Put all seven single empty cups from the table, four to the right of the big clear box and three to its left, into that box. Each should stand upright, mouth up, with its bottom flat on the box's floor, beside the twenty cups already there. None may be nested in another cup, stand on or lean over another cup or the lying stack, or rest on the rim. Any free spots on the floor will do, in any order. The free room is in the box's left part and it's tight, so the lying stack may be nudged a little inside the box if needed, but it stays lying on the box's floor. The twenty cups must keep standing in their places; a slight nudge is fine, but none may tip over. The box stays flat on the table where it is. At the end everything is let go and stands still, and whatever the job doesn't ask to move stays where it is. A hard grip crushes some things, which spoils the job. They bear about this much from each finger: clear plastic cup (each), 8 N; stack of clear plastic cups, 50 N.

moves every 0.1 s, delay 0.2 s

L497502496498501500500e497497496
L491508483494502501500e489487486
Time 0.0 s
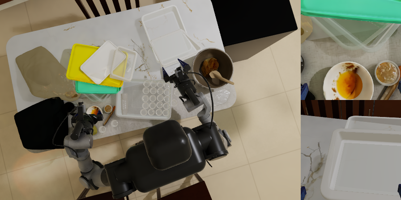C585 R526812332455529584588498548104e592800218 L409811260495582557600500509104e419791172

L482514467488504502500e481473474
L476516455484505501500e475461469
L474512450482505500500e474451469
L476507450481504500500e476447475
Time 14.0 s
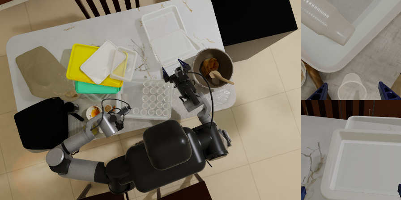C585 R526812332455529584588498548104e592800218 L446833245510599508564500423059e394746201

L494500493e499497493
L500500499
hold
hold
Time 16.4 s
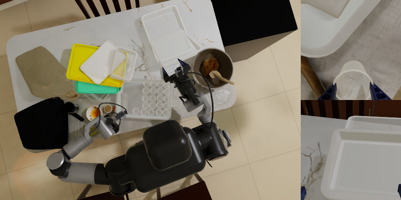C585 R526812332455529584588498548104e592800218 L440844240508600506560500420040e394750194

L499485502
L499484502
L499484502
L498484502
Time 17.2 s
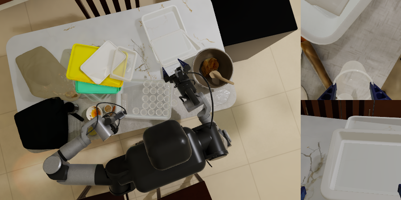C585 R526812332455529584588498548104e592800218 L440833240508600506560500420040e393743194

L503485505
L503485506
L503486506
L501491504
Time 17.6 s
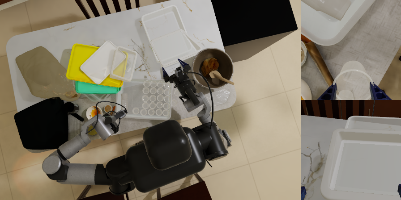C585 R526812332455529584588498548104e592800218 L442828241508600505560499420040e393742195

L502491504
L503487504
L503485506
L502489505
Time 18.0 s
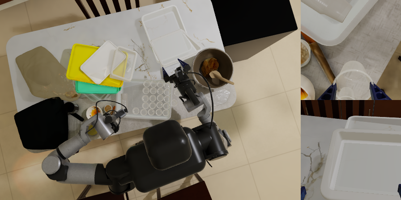C585 R526812332455529584588498548104e592800218 L443824242508600505560499420040e393740197

L501495503
L501499501
L500499501
hold
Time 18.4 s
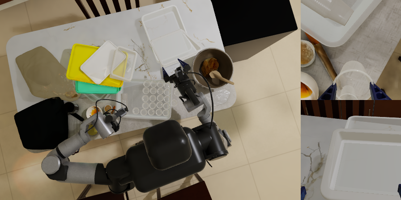C585 R526812332455529584588498548104e592800218 L444820243508600506560500420040e393739198

hold
L502501505500502500500e501502505
L511504516501509498500e504508517
L521508528501517497500e509515532
L529511538501523497500e516518546
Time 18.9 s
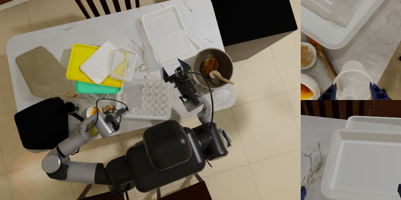C585 R526812332455529584588498548104e592800218 L445821245509599506557500418040e394740201

L534513541500527499500e523516554
L535513539500528501500e529511555
L532512534501527503500e531506549
L525510526501522504500e528503538
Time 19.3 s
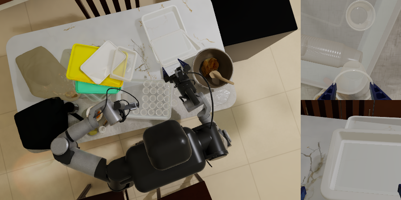C585 R526812332455529584588498548104e592800218 L458825260514599502524499403040e401747218

L515506516500514503500e519501523
L504502507500505502500e507500509
hold
hold
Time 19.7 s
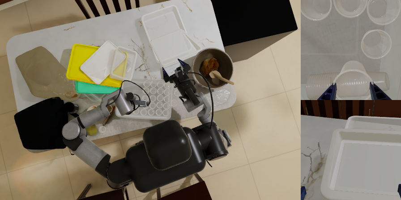C585 R526812332455529584588498548104e592800218 L467829269510599500497500400040e410748232

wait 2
L500506500
L500512500
L501516499
L501514500
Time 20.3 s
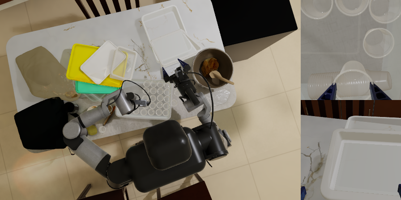C585 R526812332455529584588498548104e592800218 L467830269509600500497500400040e411749232

L501513500
L500514500
L500515499
L500514499
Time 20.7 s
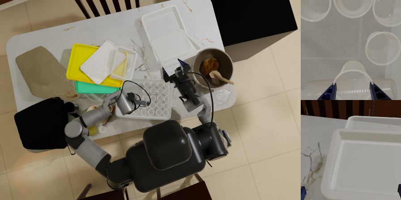C585 R526812332455529584588498548104e592800218 L467835269509600500497500400040e411752232

L501513499
L500514499
L500510499
L500506499
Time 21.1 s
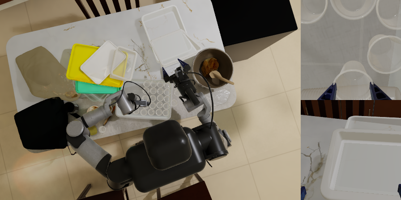C585 R526812332455529584588498548104e592800218 L467841269509600500497500400040e412754232

L501503500500500499510
L501502500500500499510
L500501500500500500506
hold
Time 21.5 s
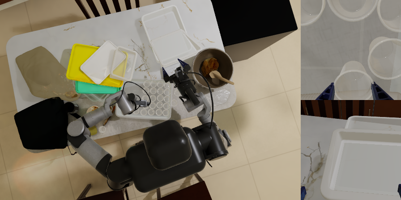C585 R526812332455529584588498548104e592800218 L467843269510600500497500400046e412756232

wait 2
L500494500
L500488500
L500484501
L500486501
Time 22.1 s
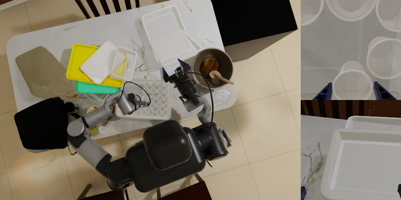C585 R526812332455529584588498548104e592800218 L467842269510600499497500400049e412755232

L498487499500500500511
L496486498500500500511
L495485498501500500506
L496485497
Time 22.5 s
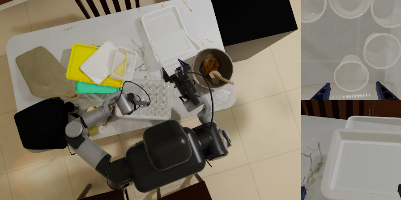C585 R526812332455529584588498548104e592800218 L466837268510600499497499400056e411752232

L497489497
L499494500
L500498500
hold
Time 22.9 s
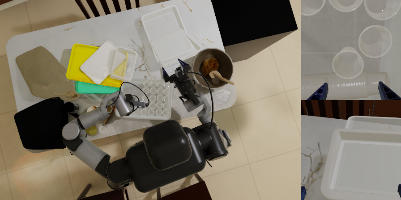C585 R526812332455529584588498548104e592800218 L465832267510600500497500400059e409750230

hold
L500499500500499499500e499501498
L500499498499496497500e496504494
L499500494499493495500e492509487
L498501491499489494500e489514481
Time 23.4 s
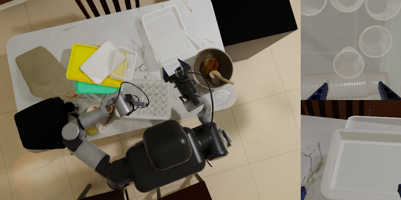C585 R526812332455529584588498548104e592800218 L465832267511599500498500400059e408750229

L495502490499486493500e487517474
L491501488499484492500e485518468
L486501486498481492500e484517461
L480501484498479493500e485515457
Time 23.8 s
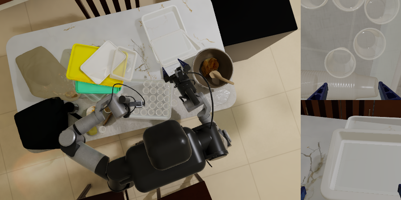C585 R526812332455529584588498548104e592800218 L464832264520598501515498401059e404755221

L473501483499477495500e486512453
L468501480498477497500e488508450
L464501476498478499500e491503450
L461500474498478502500e493498450
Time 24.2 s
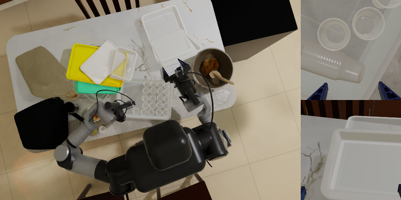C585 R526812332455529584588498548104e592800218 L455832257527596507544493411059e398761203

L460499471497479504500e495493453
L461498470497481505500e497489457
L462497470497483506500e499485460
L466496471497486506500e500483466
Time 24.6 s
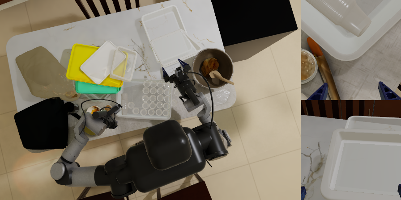C585 R526812332455529584588498548104e592800218 L439832246521597511570492429059e396759184

L470496473498489506500e501483471
L475495476498491506500e501484477
L481495481498493505500e501486485
L486496487498495504500e501489491
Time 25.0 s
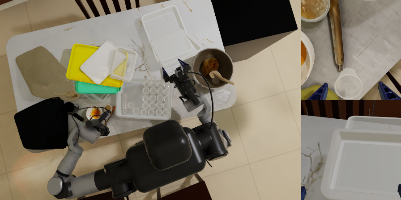C585 R526812332455529584588498548104e592800218 L425830235511599510583497444059e396753171

L492498492499497503500e500493495
L497499497e500497498
hold
hold
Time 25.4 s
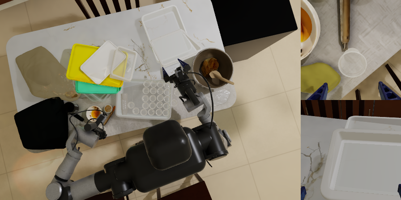C585 R526812332455529584588498548104e592800218 L421829230505599509586500450059e396749167

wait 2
L499506500
L500512500
L502515499
L501515501
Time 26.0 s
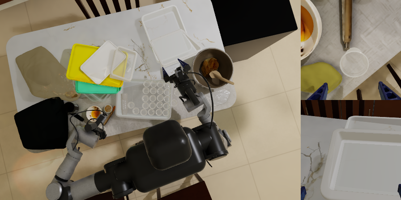C585 R526812332455529584588498548104e592800218 L420831230505599509586501450059e396750167

L501515501
L501515500
L501512500
L501512500
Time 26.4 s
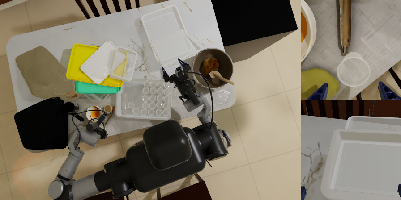C585 R526812332455529584588498548104e592800218 L420837230505599509587500450059e397754166

L501513501
L501511500
L501508500
L501507501
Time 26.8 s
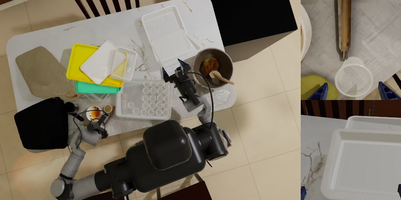C585 R526812332455529584588498548104e592800218 L420842230505600509587500450059e398757166

L501505501500500500479
L501502501500500500479
L501501500500500500488
hold
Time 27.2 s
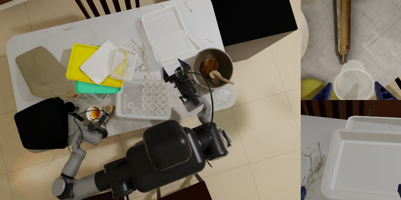C585 R526812332455529584588498548104e592800218 L420844230505600509587500450045e398759166

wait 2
L501494500
L501488500
L499484501
L499485501
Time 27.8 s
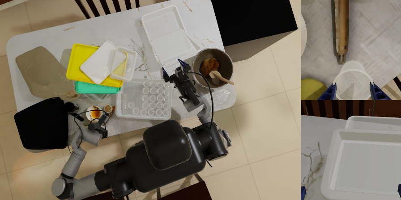C585 R526812332455529584588498548104e592800218 L421843230505600509587500450040e398759167

L499485500
L499485500
L498485500
L499490500
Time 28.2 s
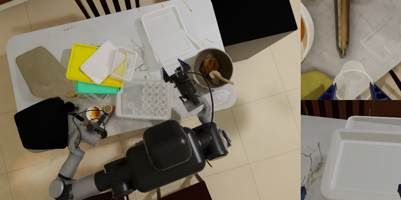C585 R526812332455529584588498548104e592800218 L421836230505599509587500450040e397755167

L501490502
L503488503
L502485505
L503485505
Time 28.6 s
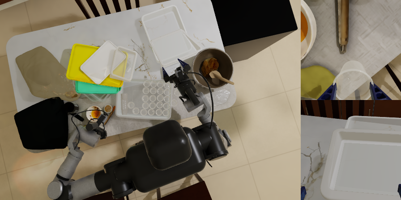C585 R526812332455529584588498548104e592800218 L421832230505600508587500450040e396752167

L503485505
L503486506
L502486505
L502486505
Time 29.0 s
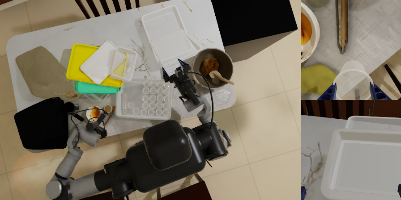C585 R526812332455529584588498548104e592800218 L423826232505600508587500450040e395750170

L502486505
L503486505
L503486505
L502487505
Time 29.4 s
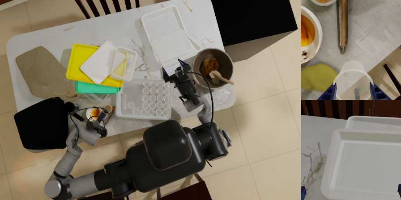C585 R526812332455529584588498548104e592800218 L424821234505600508587500450040e394748172

L501492503
L500497501e499493501
Le499493500
hold
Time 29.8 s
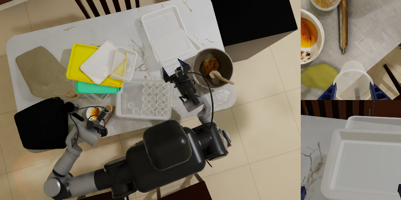C585 R526812332455529584588498548104e592800218 L425817235505600509587500450040e394747174

hold
hold
L501500503500500499500e500501501
L505502508501501497500e500505505
L511505515502501495500e500511510
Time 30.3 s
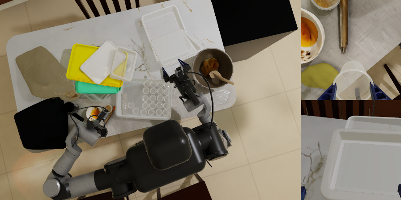C585 R526812332455529584588498548104e592800218 L425817235505600509587500450040e394746174

L517507522502502493500e500516517
L522508528502504492500e501518525
L528509533502505492500e502519531
L533509536502507492500e504519538
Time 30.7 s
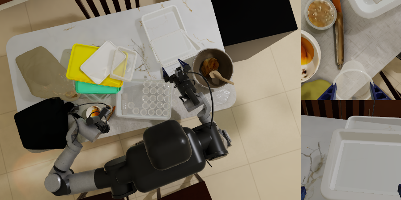C585 R526812332455529584588498548104e592800218 L430819242513599511585494448040e394751180

L538509539502510493500e507516544
L540508538501512494500e510512550
L541508536501513497500e514506553
L540508534501514500500e517500555
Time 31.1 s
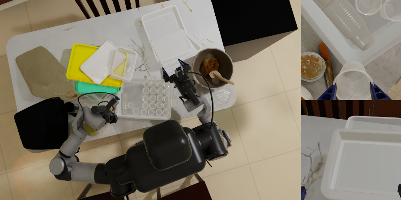C585 R526812332455529584588498548104e592800218 L445823257525596511577487438040e396758196

L537508531500516503500e521493555
L531507528500515506500e523488553
L524506524501514508500e525484547
L517506522502513510500e524482540
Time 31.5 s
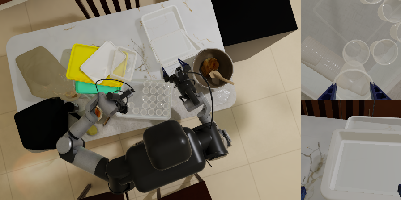C585 R526812332455529584588498548104e592800218 L461826270526596505563487423040e403757218

L510505520502511510500e524482534
L506503517502510509500e521483526
L502501514502507508500e516486519
L501501508501504505500e510492511
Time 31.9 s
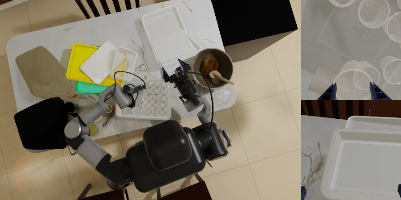C585 R526812332455529584588498548104e592800218 L468828278515599504549496413040e412751234

L499501504e504497504
hold
hold
hold
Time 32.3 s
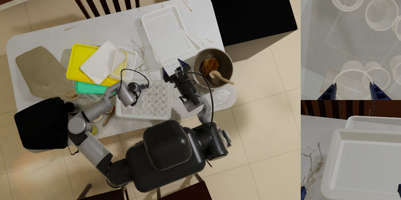C585 R526812332455529584588498548104e592800218 L469829281509600504545500411040e416748238

hold
L500506500
L500512500
L500515499
L500513500
L500514500
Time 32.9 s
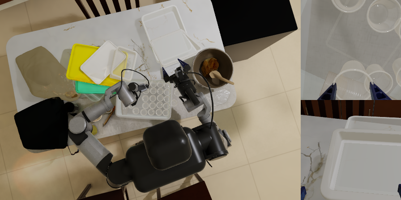C585 R526812332455529584588498548104e592800218 L469831281509599505545500410040e417749238

L499515500
L499516498
L499513499
L500513499
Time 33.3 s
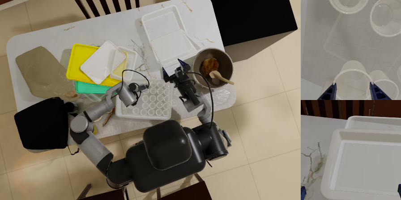C585 R526812332455529584588498548104e592800218 L469837282509599505545500410040e417752238

L500514500
L499511498
L499506499
L500503500500500500510
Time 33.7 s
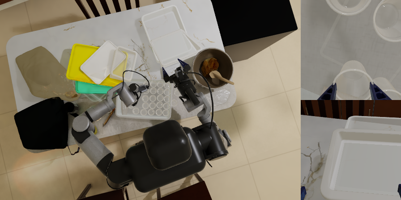C585 R526812332455529584588498548104e592800218 L469842281509600504545500410040e418755238

L500502500500500500510
L499501499500500500506
hold
hold
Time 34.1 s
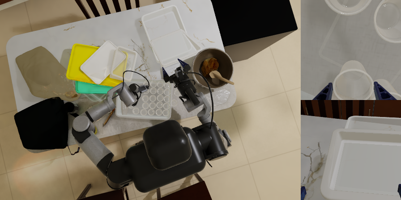C585 R526812332455529584588498548104e592800218 L469843281509599504545500410049e418755238

hold
L500494500
L500488500
L500484501
L500486501
L498486499500499500511
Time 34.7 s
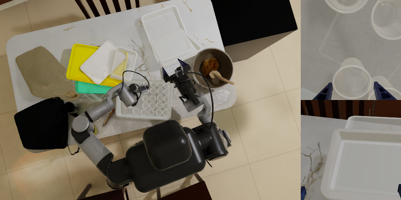C585 R526812332455529584588498548104e592800218 L469840281509600504544500410049e418754238

L496486498500499500511
L495485499500500500506
L496485498
L496485498
